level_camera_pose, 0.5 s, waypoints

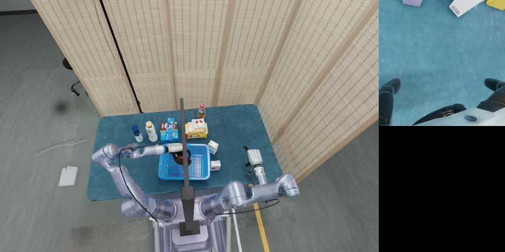R 375 1192 556, -29 87 40, -4 -43 90, 107, tips 6 65 141, 3 160 140, -14 79 95, -27 82 77, -43 81 68. L -40 1090 482, 51 57 -65, 81 -7 58, 54, tips 7 88 125, 24 132 144, 25 77 89, 38 78 75, 54 78 64. Camera 1331, -1 83 56, 100 1 0
R594798389471587540496457590107t500500500i500500500m500500500r500500500l500500500 L490773371551557435581493558054t500500500i500500500m500500500r500500500l500500500

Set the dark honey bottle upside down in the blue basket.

L514770365562501421579496562012
